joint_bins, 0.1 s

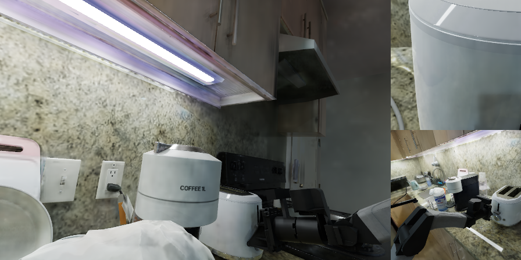R joints 0 139 101 22 5 1, 672 -11 71, 96 -8 -27, -8 -100 0, 0. Camera 398 542 295, 70 -70 15, -71 -69 11

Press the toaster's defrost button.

128 121 118 131 128 128 0
